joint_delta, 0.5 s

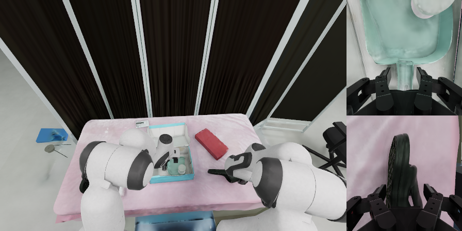R joints -9 -1 -12 -163 0 162 29, 339 -381 73, 0 0 -100, -100 9 0, 68. L joints -15 19 -5 -141 18 160 9, 445 78 37, 4 7 -100, -100 2 -4, 47. Camera -57 38 1090, 66 -2 -75, -3 -100 0

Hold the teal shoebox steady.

R499492499505492486508500 L505493495498493490508499
